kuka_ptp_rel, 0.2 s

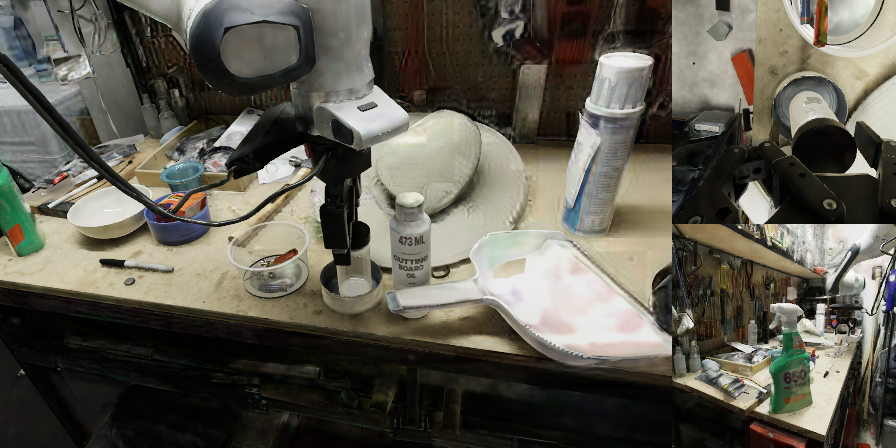R joints -23 27 -28 -102 15 126 27, 442 -481 87, 0 0 -100, 100 10 0, 68. Camera -25 -627 449, 79 27 -56, 27 -96 -8

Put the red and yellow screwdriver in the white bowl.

PTP_REL {A1 -0.03, A2 0.02, A3 0.05, A4 0.03, A5 -0.01, A6 0.03, A7 0.02}
GRIP(67.9)
